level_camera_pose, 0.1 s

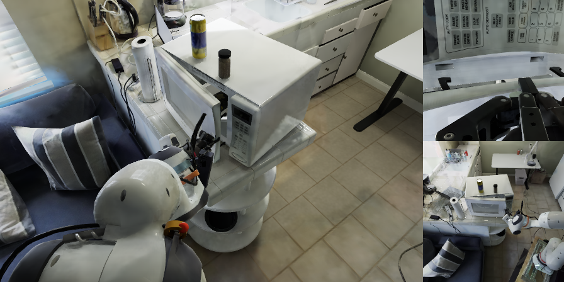R 10 702 626, 63 27 73, -17 96 -21, 1. Camera 864, 0 75 66, 100 1 0
R502675406563527573483596479001

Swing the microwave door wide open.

R483676400560527576484596479000
